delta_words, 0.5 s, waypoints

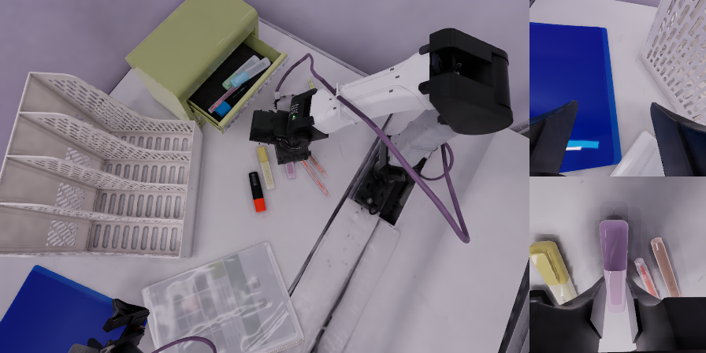R 56 721 239, -6 97 24, 98 1 19, 22. L -336 641 -142, -84 19 50, 49 -12 87, 87. Camera 736, -1 97 25, 100 1 0

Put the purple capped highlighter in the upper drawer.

R left 2 up 42 away 2 cw 2 close 22 L right 0 tipaway 0
